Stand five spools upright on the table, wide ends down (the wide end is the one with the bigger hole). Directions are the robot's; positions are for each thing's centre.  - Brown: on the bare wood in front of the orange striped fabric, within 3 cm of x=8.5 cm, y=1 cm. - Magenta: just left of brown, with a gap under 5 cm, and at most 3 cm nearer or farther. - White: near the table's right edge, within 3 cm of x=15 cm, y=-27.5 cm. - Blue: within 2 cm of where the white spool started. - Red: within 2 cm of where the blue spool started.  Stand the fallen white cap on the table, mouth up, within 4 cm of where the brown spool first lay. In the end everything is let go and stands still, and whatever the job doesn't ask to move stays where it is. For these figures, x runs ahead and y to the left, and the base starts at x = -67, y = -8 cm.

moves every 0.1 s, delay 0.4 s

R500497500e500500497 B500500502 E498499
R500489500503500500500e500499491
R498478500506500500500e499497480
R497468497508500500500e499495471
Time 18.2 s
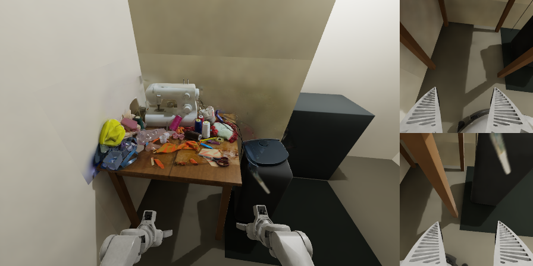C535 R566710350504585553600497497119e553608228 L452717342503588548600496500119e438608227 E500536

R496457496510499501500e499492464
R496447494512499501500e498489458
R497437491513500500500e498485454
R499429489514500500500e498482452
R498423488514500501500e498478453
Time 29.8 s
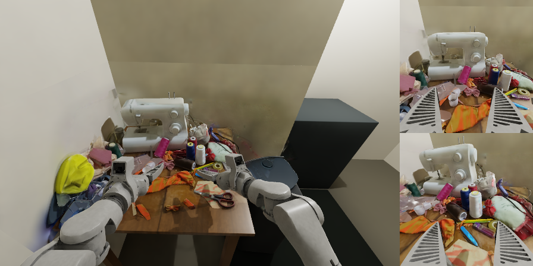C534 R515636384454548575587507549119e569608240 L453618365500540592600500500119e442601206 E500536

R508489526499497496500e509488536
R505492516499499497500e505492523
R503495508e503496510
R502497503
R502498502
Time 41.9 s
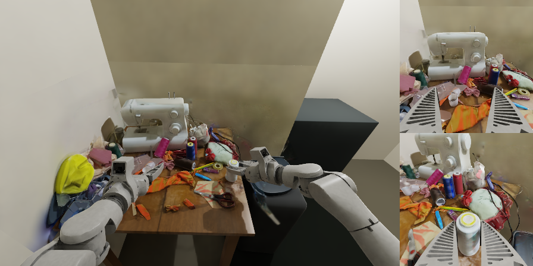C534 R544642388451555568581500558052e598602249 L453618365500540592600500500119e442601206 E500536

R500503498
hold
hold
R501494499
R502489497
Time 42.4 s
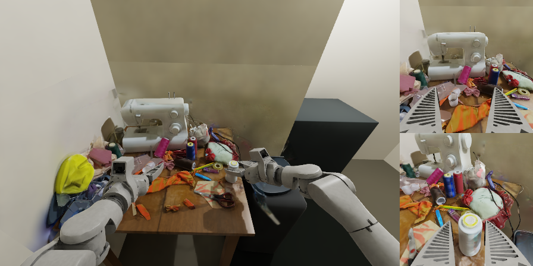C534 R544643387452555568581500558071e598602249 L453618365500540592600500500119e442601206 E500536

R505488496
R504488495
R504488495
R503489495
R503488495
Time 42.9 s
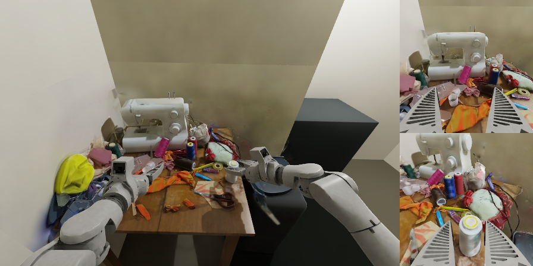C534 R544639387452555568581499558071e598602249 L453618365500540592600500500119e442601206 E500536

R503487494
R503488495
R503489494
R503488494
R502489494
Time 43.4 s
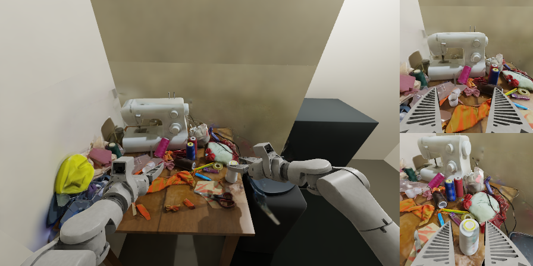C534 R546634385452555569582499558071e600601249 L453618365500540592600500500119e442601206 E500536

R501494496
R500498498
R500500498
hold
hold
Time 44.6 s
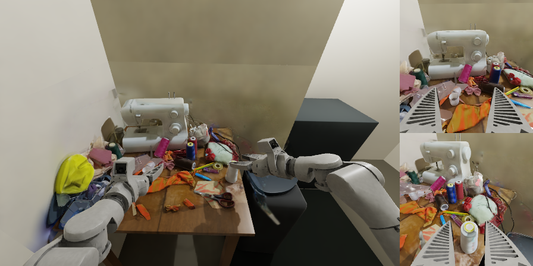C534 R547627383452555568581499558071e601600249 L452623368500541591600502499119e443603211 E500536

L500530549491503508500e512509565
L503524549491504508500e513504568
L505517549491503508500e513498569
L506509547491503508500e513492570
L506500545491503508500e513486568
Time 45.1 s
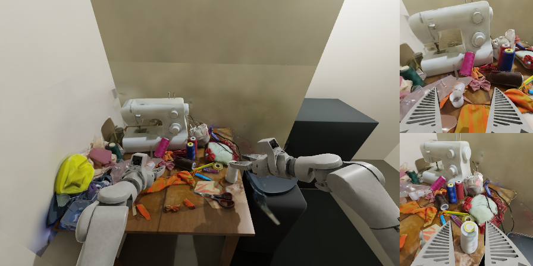C534 R547628383452555568581499558071e601600249 L449640384496553585599516495119e447608232 E500536

L507492541491503508500e513481565
L507485536493502507500e511479557
L506481530494501506500e510478548
L504481524495501505500e508480539
L504482518497501504500e506484528
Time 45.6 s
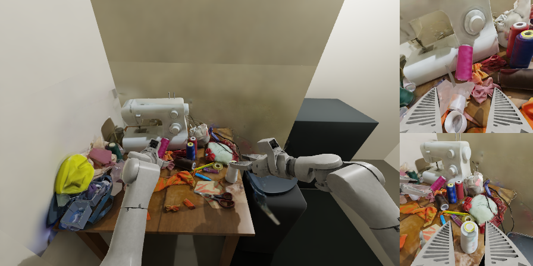C534 R547628383452555568581499558071e601600249 L450648407490568573594531484119e454605266 E500536

L502487511e503490516
L501494505e501495507
L500498501
hold
hold
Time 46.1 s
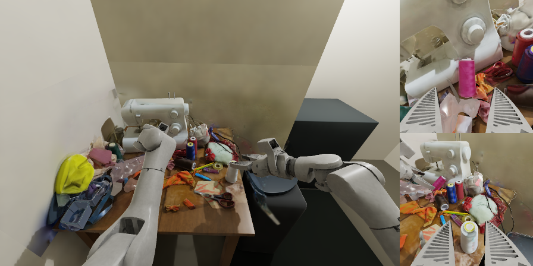C534 R547628383452555568581499558071e601600249 L451641417486572568591537480119e457597284 E500536

hold
L499503505496502496495
L499506510492504491495
L495503512493503492494
L496503512497502496494
L498507511499501499494
L500508510500500500494
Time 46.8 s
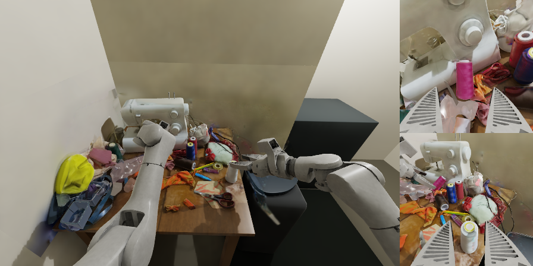C534 R547628383452555568581499558071e601600249 L452643418492577564592530475113e455594288 E500536

L502509510501500499494
L503510511501501499494
L502510510500501500494
L502509510500501500494
L502509511501501499494
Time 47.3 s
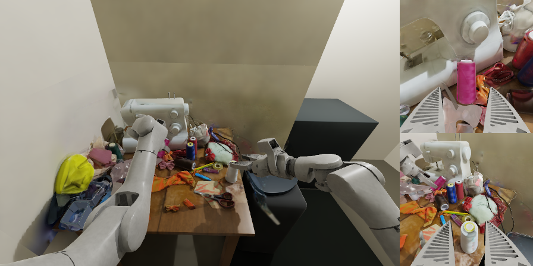C534 R547628383452555568581499558071e601600249 L450647423495579561593526474100e452589294 E500536

L502509510501500499494
L502507509500500500494
L503505508500501500494
L502502506501501499494
L502500503501500499494
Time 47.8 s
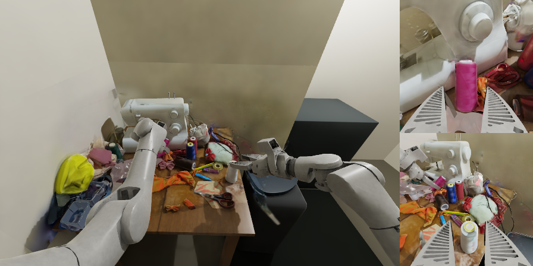C534 R547628383452555568581499558071e601600249 L450653427495579561593526474087e453588296 E500536

L501499501500500499494
L502500501500500499494e496499500
L501500501500500500494
L498500500500500500494
L500500500500500500494
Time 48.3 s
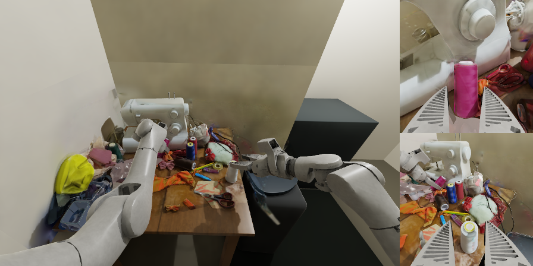C534 R547628383452555568581499558071e601600249 L450654429495579561593526473074e453587297 E500536

L500500500500500500494
L500500500500500500494
L501500500500500500494
L501500500500500500494
L501500500500500500494
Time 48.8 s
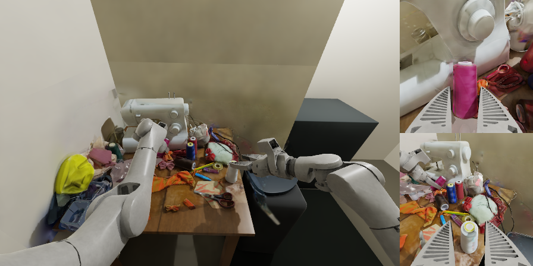C534 R547628383452555568581499558071e601600249 L450654429496579561593526473060e452586297 E500536

L500500500500500500494
L500500500500500500495
L500500500500500500495
L500494499500500500507
L500488499
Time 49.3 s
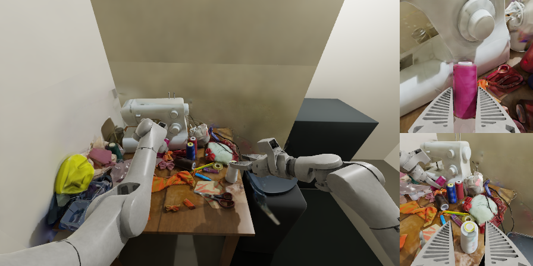C534 R547628383452555568581499558071e601600249 L451654429496579561593526473052e452586297 E500536

L498488500
L495487498
L494486496
L494489496
L494491494
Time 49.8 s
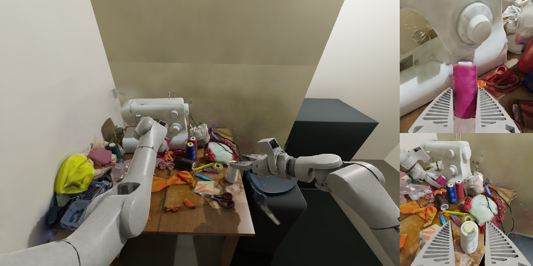C534 R547628383452555568581499558071e601600249 L452652429496579561593525473051e452586298 E500536

L494489493
L494491495
L493491495
L494489493
L493490494
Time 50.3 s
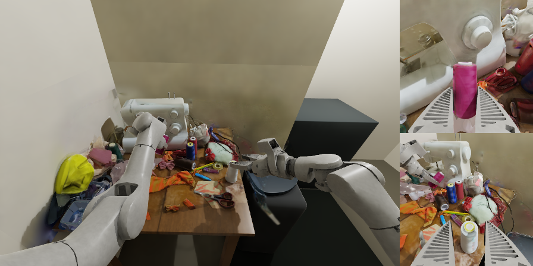C534 R547628383452555568581499558071e601600249 L450645427497579561593525473051e450586297 E500536

L495496497
L496500499
L497500499
L498500499
L498500499
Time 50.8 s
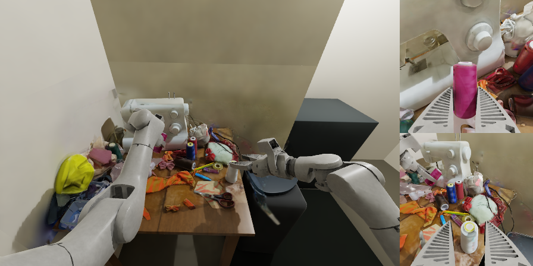C534 R547628383452555568581499558071e601600249 L449641425496579561593525473051e448587297 E500536

L498500499
hold
hold
hold
L500499494502501498500
L501498488504502497500
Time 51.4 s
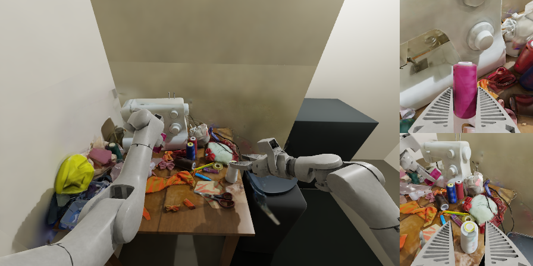C534 R547628383452555568581499558071e601600249 L448641425496579561593526473051e448588296 E500536

L501499485504502497500
L502500487503502497500
L502499488503503497500
L503499487504503496500e503515479
L502499486504503496500e505515477
L504500487503503497500
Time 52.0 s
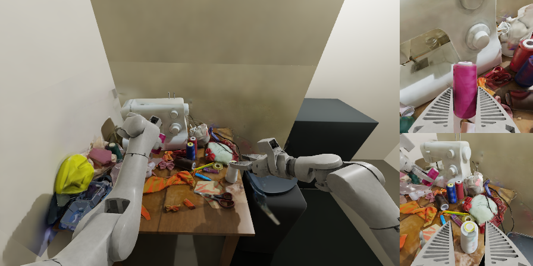C534 R547628383452555568581499558071e601600249 L448640420500576565593524473051e447593289 E500536

L503499487503502498500
L503499486504502497500
L505499485504503496500
L504500487503503497500
L504500488503503497500
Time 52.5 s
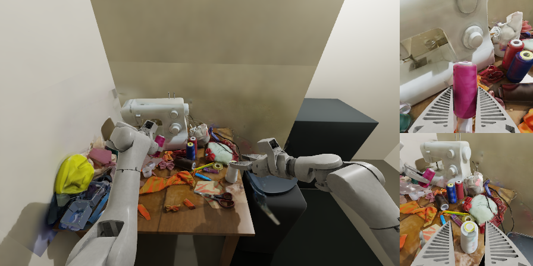C534 R547628383452555568581499558071e601600249 L449639414506572569593521470051e447599280 E500536

L504500487504503496500
L504500485504503496500e492508474
L504501487503502497500e490506478
L500502487503502498500
L502501486504502497500
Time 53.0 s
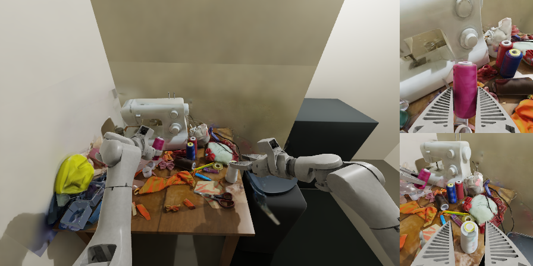C534 R547628383452555568581499558071e601600249 L450638408513567573593518468051e447604270 E500536

L501501485504502496500
L504501487503503496500
L504501487504503497500
L504500486504503497500
L503501485504502496500e495502475
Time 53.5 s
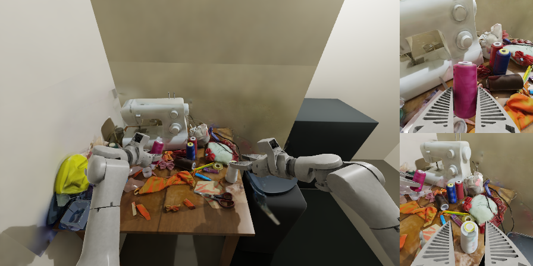C534 R547628383452555568581499558071e601600249 L451638400520561577593514465051e445607257 E500536

L504500487504502497500e493501478
R497500501 L500501486503502498500
R495500503500501500500 L501500486504503497500
R492500504500502500500 L502500486504503496500
R493498505 L504500487504502497500
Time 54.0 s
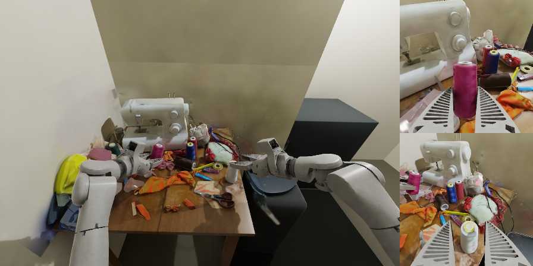C534 R547628383452555568581499558071e601600249 L453638393526554580592511462051e445609246 E500536

R491498506500502500500 L504499487504502497500
R490499508 L503499486504502496500e496498479
R488498509501502500500e492503507 L503500486504503496500e494497479
R491498509501503500500 L500501487504502498500
R489499507501503501505 L501501487504502497500
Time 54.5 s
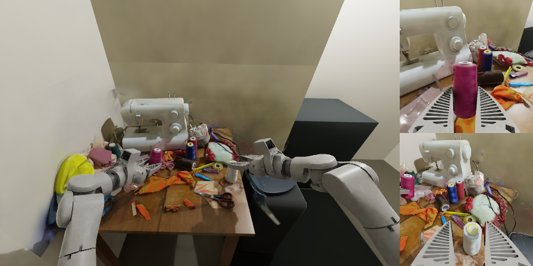C534 R544629384453556568583500556071e598602250 L453639387532548582591509459051e445609236 E500536

R487498507501502501505 L502500486504502496500
R486498507501502500500 L503501485504502496500
R490498508 L503500487503502497500e493496484
R489498508500502500500 L503501487503502497500e491495484
R490498509500503500500 L501501486504503497500
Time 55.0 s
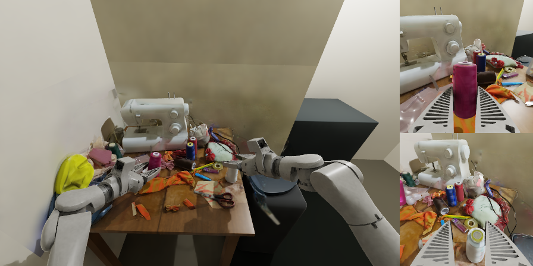C534 R538629386455555570585501553075e593603253 L454638380538540583590506456051e444608227 E500536

R488498509501503500500e492501508 L500502485504503496500
R490498508e495500507 L501501487504502497500
R490498508501502500500 L502501487504502497500
R488497509501503500500 L502501486504502496500
R487499508 L502502485504502496500
